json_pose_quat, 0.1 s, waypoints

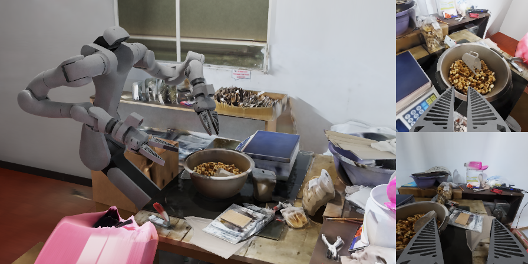R 363 -255 236, 94 1 -34, 1 -100 0, 119. L 419 110 216, 48 -50 -72, -68 -73 5, 28. Camera 982 -1597 871, -33 88 -34, 94 35 0
{"right": {"position": [0.363, -0.255, 0.236], "rotation": [0.004, -0.819, -0.005, -0.573], "gripper": 0.119}, "left": {"position": [0.419, 0.110, 0.216], "rotation": [0.159, 0.868, -0.329, 0.336], "gripper": 0.028}}

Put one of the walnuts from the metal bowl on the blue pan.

{"left": {"position": [0.464, 0.105, 0.216], "rotation": [0.091, 0.892, -0.384, 0.220], "gripper": 0.027}}
